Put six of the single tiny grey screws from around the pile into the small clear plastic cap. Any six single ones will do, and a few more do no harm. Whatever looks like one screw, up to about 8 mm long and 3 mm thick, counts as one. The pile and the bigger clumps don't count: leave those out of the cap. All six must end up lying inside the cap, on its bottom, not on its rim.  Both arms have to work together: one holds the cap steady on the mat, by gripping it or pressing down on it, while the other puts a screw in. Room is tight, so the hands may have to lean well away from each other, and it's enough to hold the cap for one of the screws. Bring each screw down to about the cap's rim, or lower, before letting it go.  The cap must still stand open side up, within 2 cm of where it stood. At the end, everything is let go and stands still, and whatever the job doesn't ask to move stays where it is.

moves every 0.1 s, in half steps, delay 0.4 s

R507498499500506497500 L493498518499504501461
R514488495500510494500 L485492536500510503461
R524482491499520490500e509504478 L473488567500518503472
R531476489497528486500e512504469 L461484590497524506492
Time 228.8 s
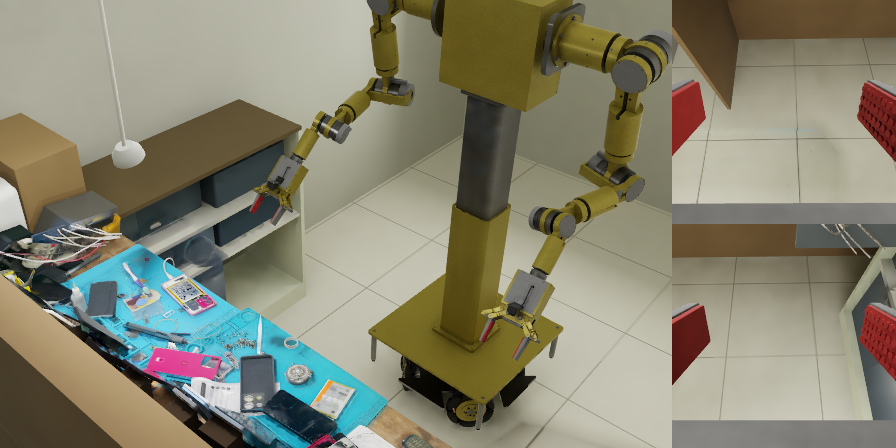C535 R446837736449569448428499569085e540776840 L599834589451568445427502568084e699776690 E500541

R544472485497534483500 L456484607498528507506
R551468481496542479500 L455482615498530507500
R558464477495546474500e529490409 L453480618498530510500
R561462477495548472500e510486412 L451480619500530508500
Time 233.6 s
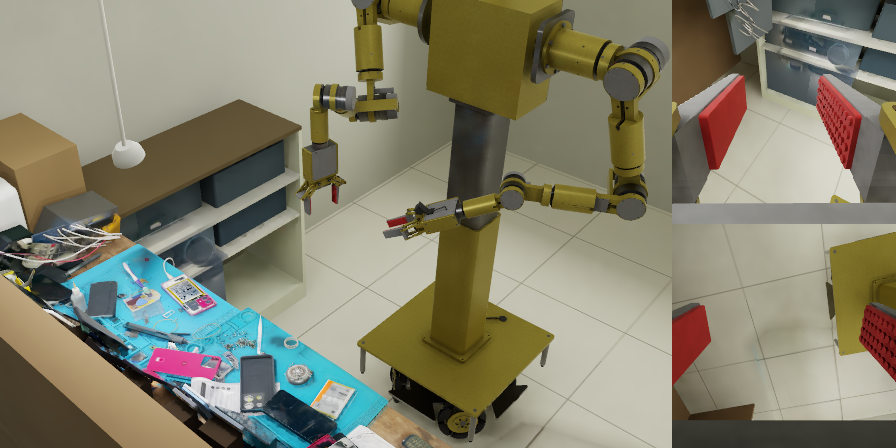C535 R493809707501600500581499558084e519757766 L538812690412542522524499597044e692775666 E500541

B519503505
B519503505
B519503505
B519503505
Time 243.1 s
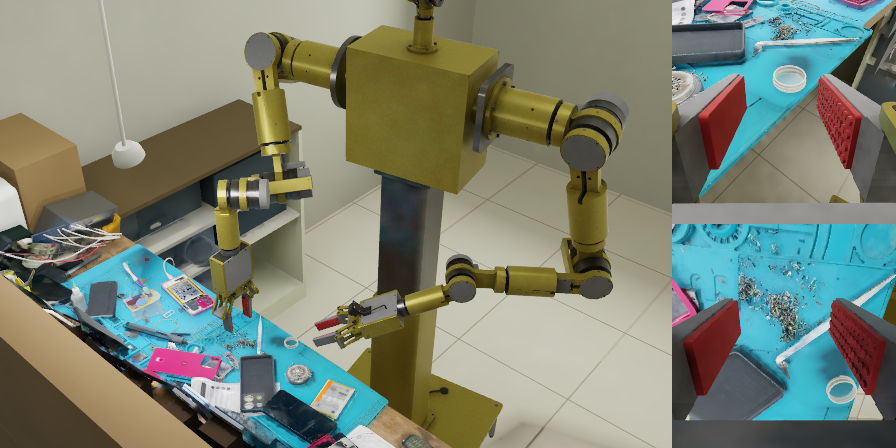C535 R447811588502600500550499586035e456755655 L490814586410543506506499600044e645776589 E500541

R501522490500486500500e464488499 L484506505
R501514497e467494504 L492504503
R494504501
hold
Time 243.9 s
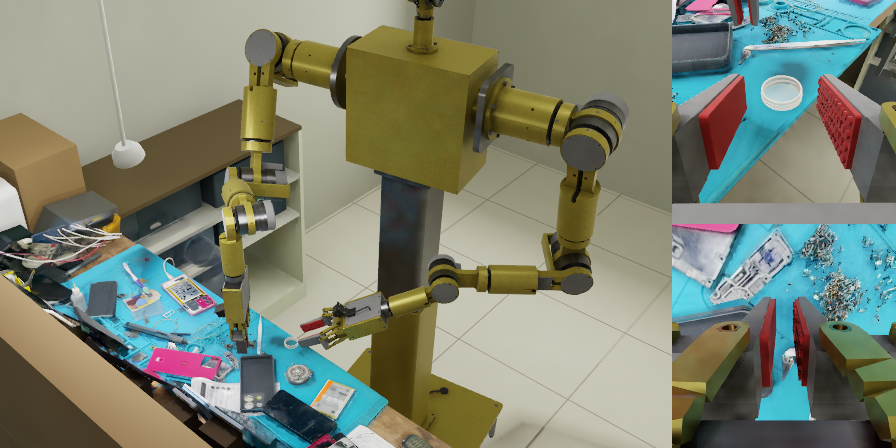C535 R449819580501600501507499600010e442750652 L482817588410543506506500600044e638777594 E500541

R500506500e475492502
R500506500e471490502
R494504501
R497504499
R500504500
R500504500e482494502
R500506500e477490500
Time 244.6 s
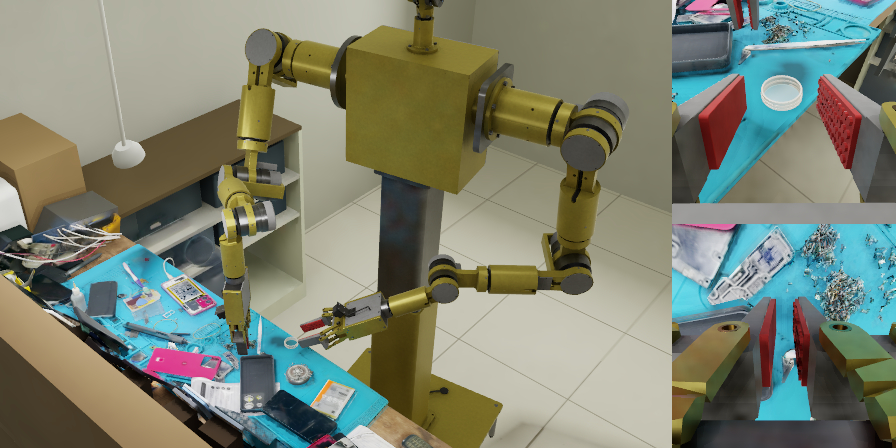C535 R449820580501600501507499600010e440749652 L482817588410543506506500600044e638777594 E500541

R496504500
R498504501
R500506500
R500504500
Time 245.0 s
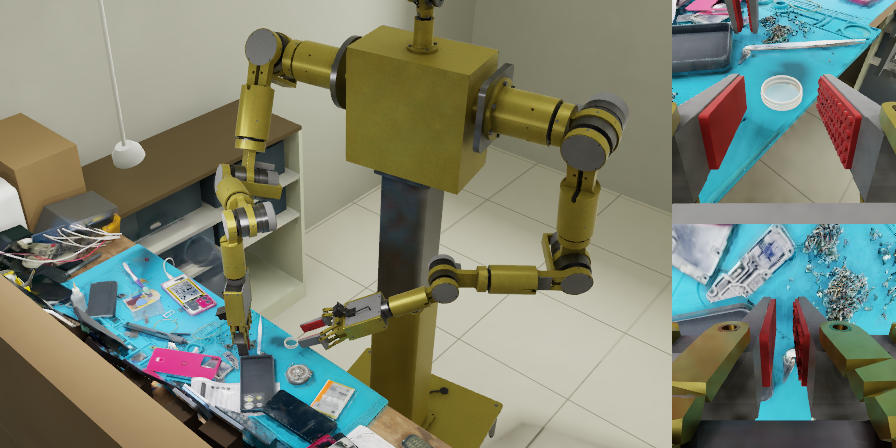C535 R449821579502600501507499600010e438748652 L482817588410543506506500600044e638777594 E500541

Re488494500
Re488494500
R496502500
hold
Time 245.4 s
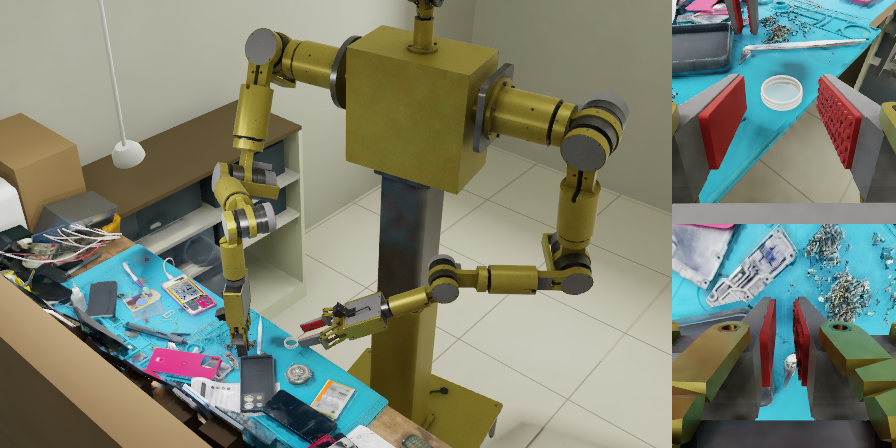C535 R449822579501600501507499600010e436748652 L482817588410543506506500600044e638777594 E500541

hold
hold
hold
hold
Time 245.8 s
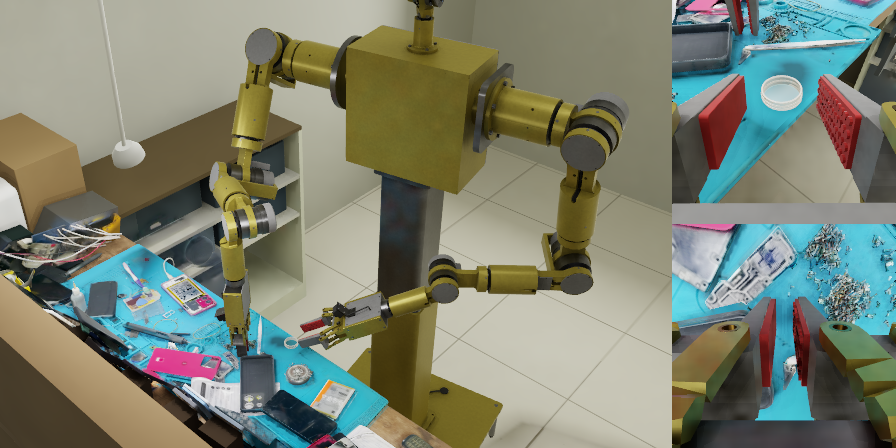C535 R449822579501600501507499600010e436747652 L482817588410543506506500600044e638777594 E500541

hold
hold
R500504500
R500506500
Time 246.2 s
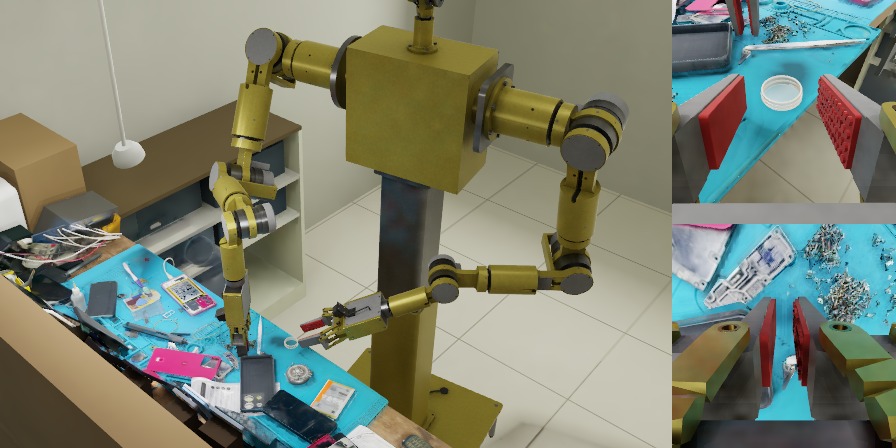C535 R449822580501600501507499600010e435747652 L482817588410543506506500600044e638777594 E500541

R501506502
R501506502
R500504500e488494500
Re487492499
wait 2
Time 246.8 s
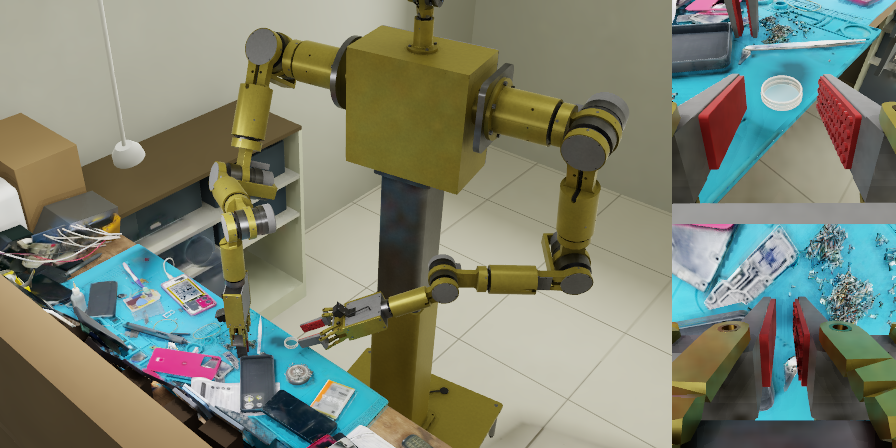C535 R449823579501600500507499600010e435747652 L482817588410543506506500600044e638777594 E500541

hold
hold
R500502500
R500504500
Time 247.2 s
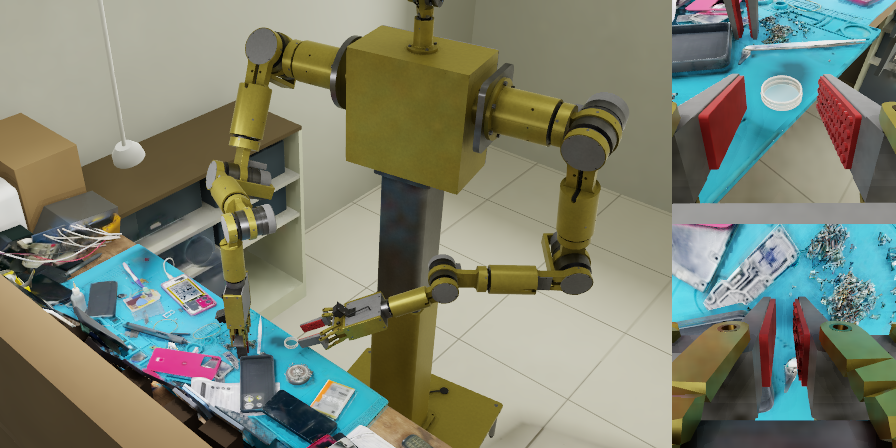C535 R449823579501600500507499600011e434746652 L482817588410543506506500600044e638777594 E500541

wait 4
R500498500
R499496498
R496498500
R490500504501500502500
R494502501
hold
hold
R500504500
hold
hold
hold
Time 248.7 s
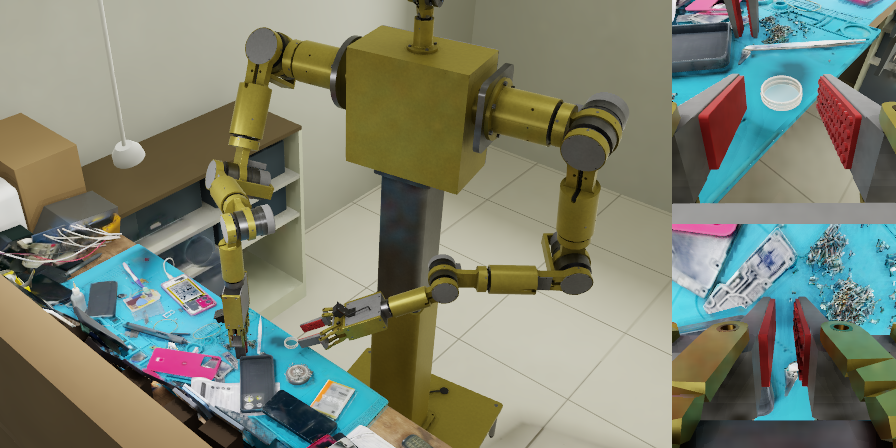C535 R448823579501600501507499600011e434746652 L482817588410543506506500600044e638777594 E500541

hold
R500498500
R500496500
hold
R501500502
hold
R500502500
R500504500
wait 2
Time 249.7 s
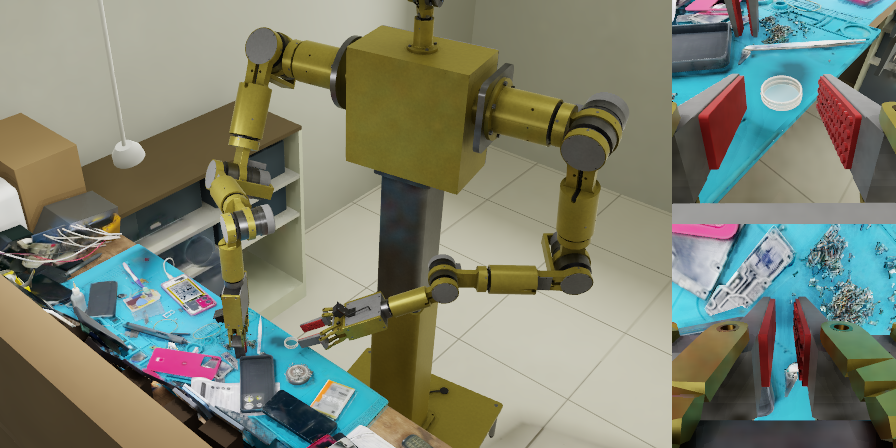C535 R448823579501600501507499600011e434746652 L482817588410543506506500600044e638777594 E500541

hold
hold
hold
hold
R500502500
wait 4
R500502500501500502495
R500502500501500502495
R499502503
R501500502500500500505
R500500500500500500505
R500500500500500500505
R500484500500500500505 L490504499
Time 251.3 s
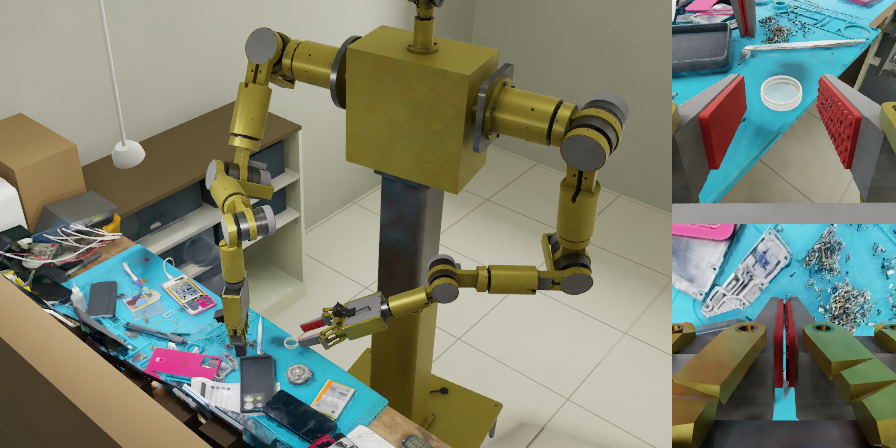C535 R448823580500600501507499600001e434746652 L482817588410543506506500600044e638777594 E500541

R500468500500500500505 L479510501
R511474503500500500505 L477512500
R522482505500500500505 L475512502
R515492502500500500505 L477512500
R504498500500500500505 L478510499
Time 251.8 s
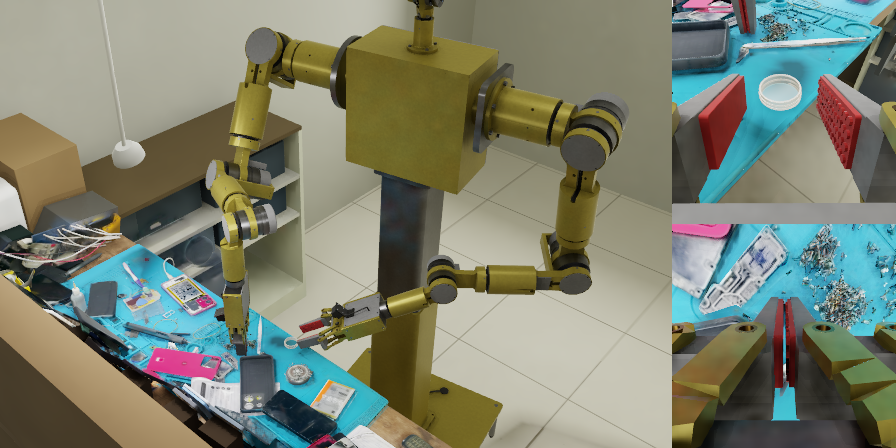C535 R448821580500600502507498600001e434746652 L480818588410543506506500600044e636777594 E500541

R501500502500500500505 L487504499
R500500500500500500505 L497500499e495500510
R500502500500500500505 Le497502511
R500500500500500500505
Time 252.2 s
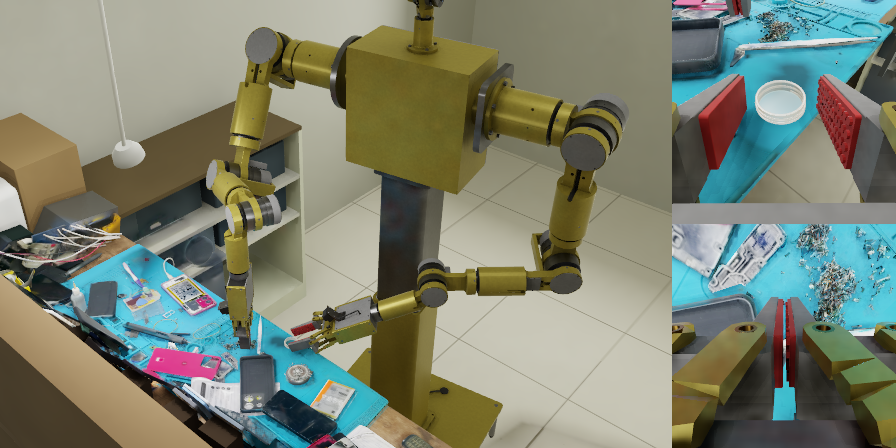C535 R450817580500600501507499600001e434745651 L475821588410543506506500600044e631777595 E500541

R500500500500500500505
R502502499499500498505
R500500500500500500505
R498500501500500500505
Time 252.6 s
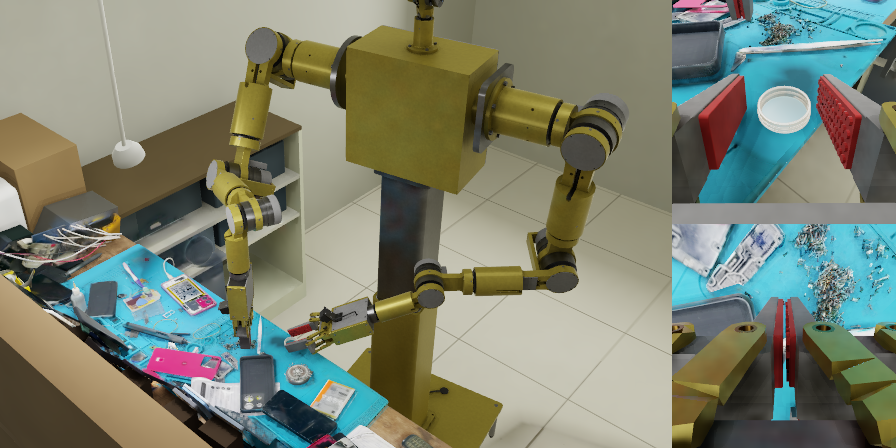C535 R451818580500600502507498600001e434745651 L475821588410543506507501600044e630777595 E500541

R500500500500500500505
R514498503500500500505 L498502501500500500485
R526494507500500500505 L500500500500500500485
R547490511500500500505 L500500500500500500490
R561488514500500500505
R570490518499498498505
R575492519499498498505
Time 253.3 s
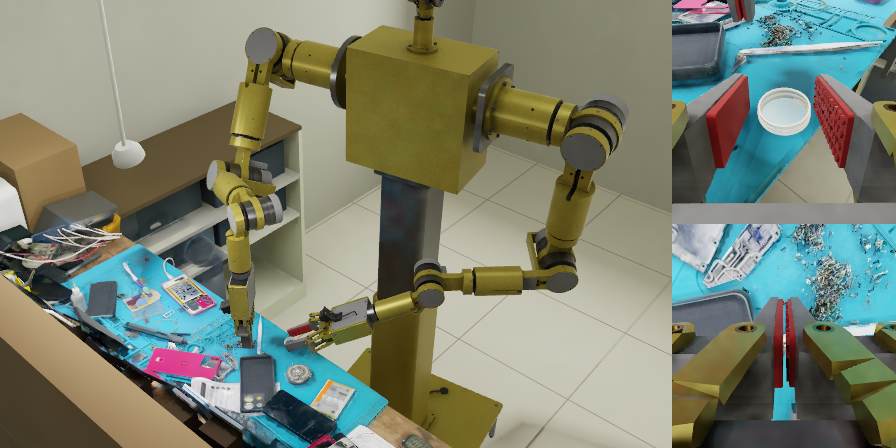C535 R453817581500600502507498600001e436746651 L474820588410542506506501600032e630777595 E500541

R570496518497500499505
R566498515497500499505
R548500512499500498505
R531500509499498498505
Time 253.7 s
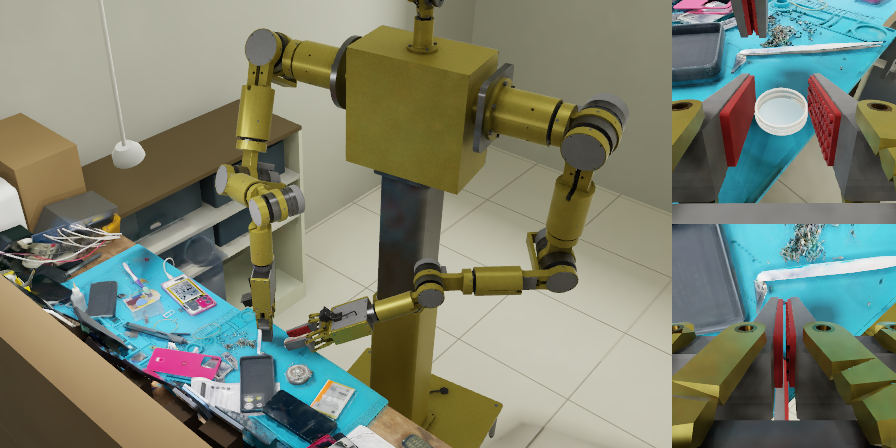C535 R467815585500600501507499600001e441749651 L474820588410542506506501600032e630777595 E500541

R515502505500498500505
R504502500500500500505 Le496500509
R500500500500500500505 Le496500509
R500500500500500500505
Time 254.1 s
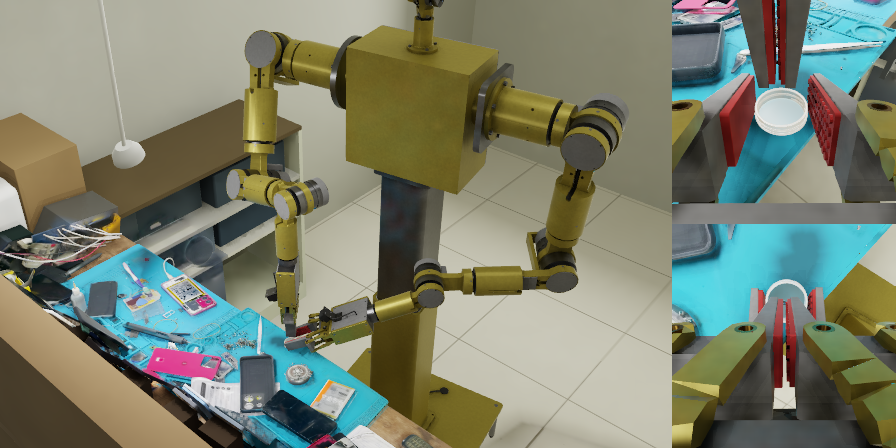C535 R477814588500600500507500600001e447752651 L474820588410542506506501600032e630777596 E500541

R500500500500500500505
R500500500500500500505
R502514499500500500505
R503528498500500500505
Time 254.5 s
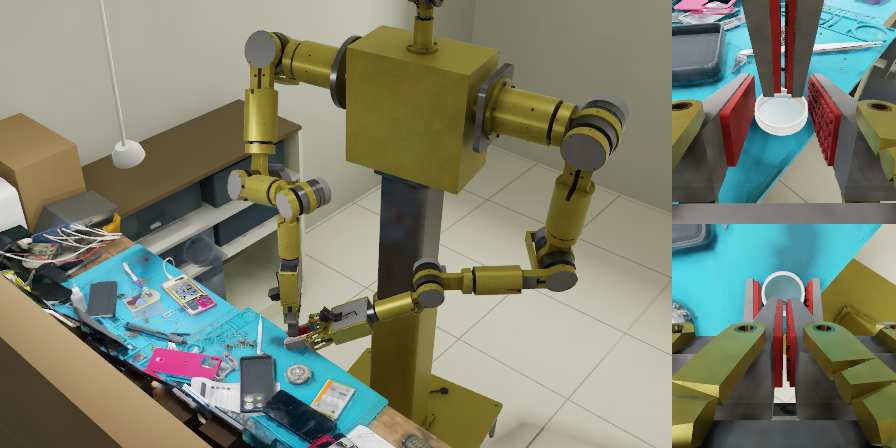C535 R478814588500600500507500600002e447752652 L474820588410542505506501600032e630777596 E500541

R502526499500500500505
R502520499500500500505
R501512502500500500505
R501504502500500500505
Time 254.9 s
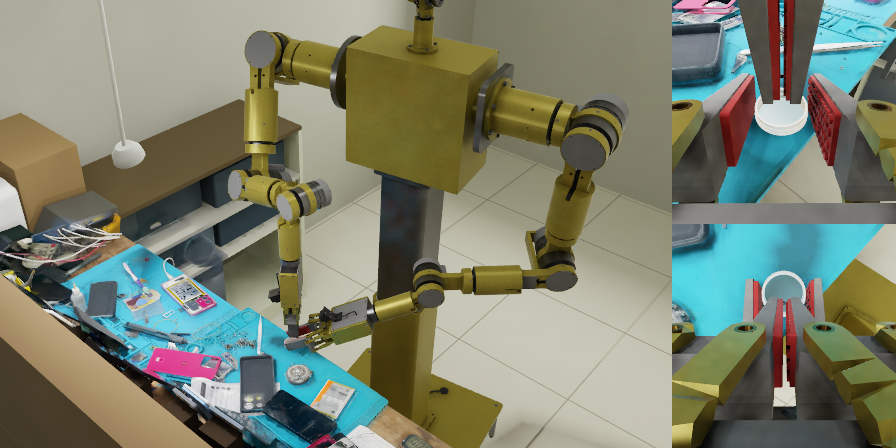C535 R478816587500600500507500600002e447752652 L474820588410542505506501600032e630777596 E500541

R500500500500500500505
R500500500500500500505
R500500500500500500505
R500500500500500500510
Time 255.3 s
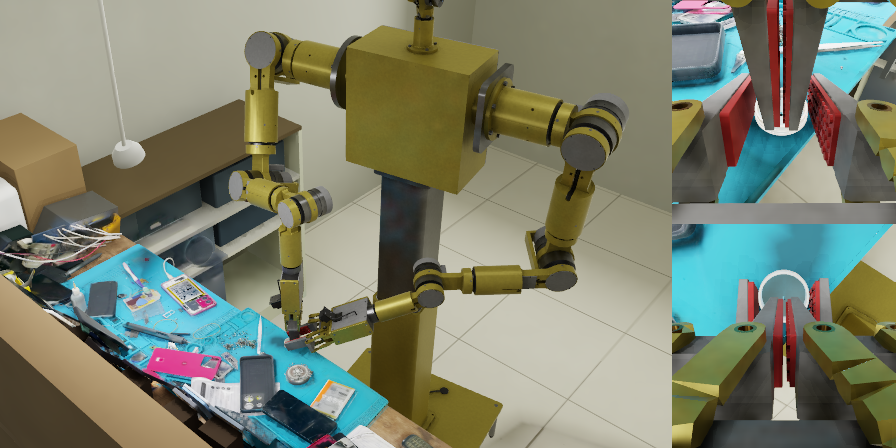C535 R479820588500600500507500600002e448753653 L474820588410542506506501600032e630777597 E500541

R500500500500500500510
R500500500500500500508
R500500500
hold
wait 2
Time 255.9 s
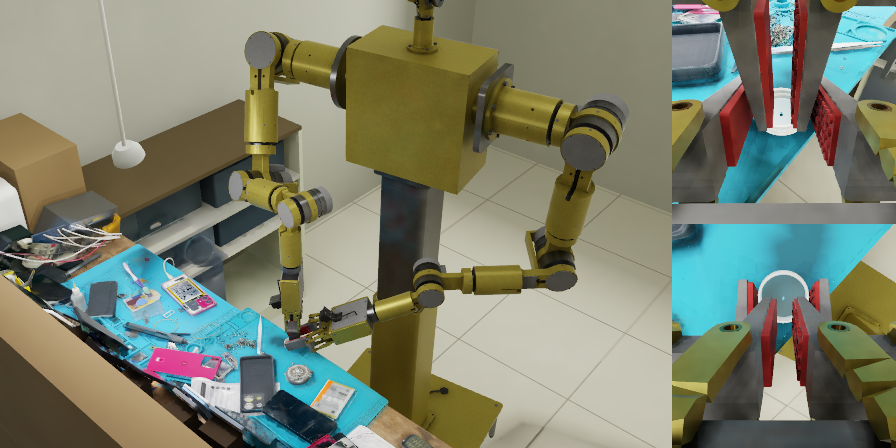C535 R479820588500600500507500600010e448753653 L474820588410542506506501600032e630777597 E500541

R500484500
R500466500
R480464494501486502500 L500498500500500500514
R460466489501470502500 L500500500500500500514
R431482480501448502500 L500500500500500500510
R406498474501430502500
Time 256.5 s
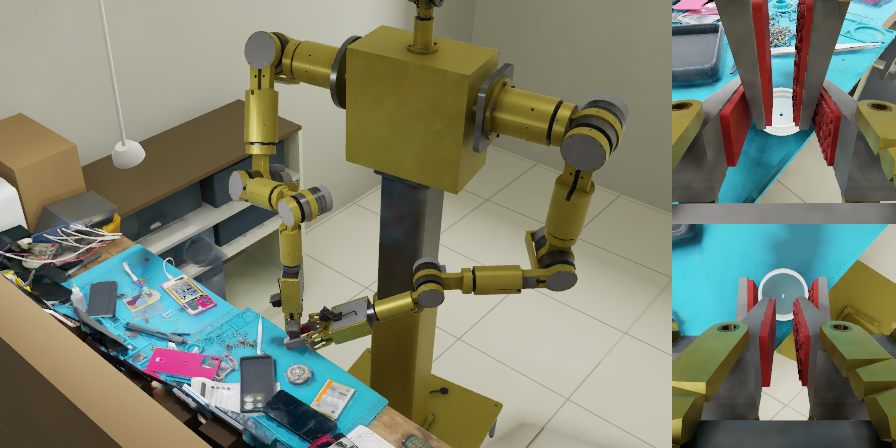C535 R479818588500600500507500600011e447753652 L474820588410542506506500600032e630777597 E500541

R394500474501430502500e443470500 L513494499
R395500476502430503500e455472500 L525488498
R419504480501444502500 L543482497
R438508487501460502500 L553474498
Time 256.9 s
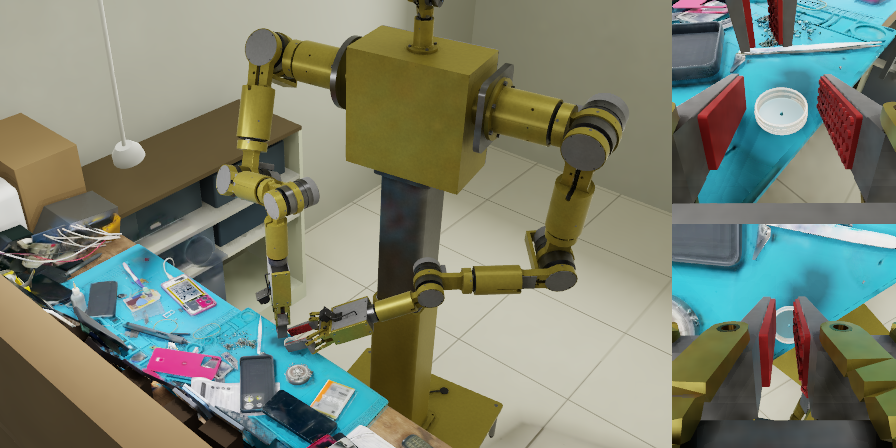C535 R466813584500600501467499594011e438746650 L474820588410543506506500600044e631777597 E500541

R467522492501480502500 L557468497
R489536497e519522507 L562468497e558498513
R500534500e524528508 L548478498e543498516
R503532501 L529484498
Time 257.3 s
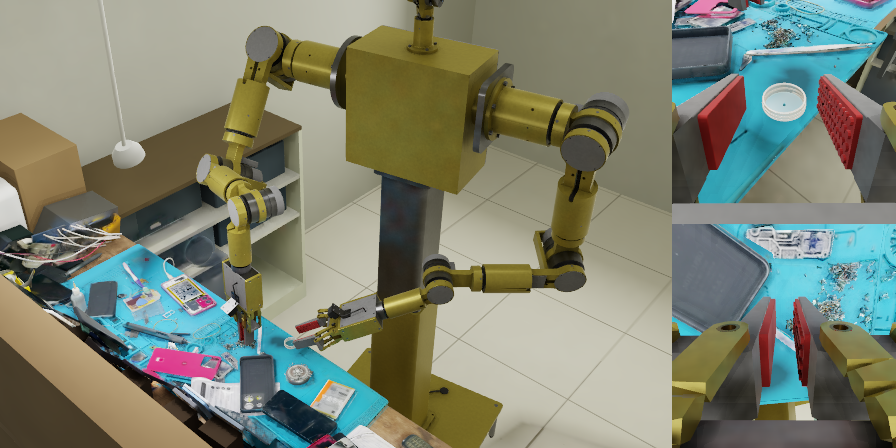C535 R450813580499600501432498573011e430741650 L481816587410542505506501600044e636777597 E500541

R501518502 L514494500
R499504503
hold
hold
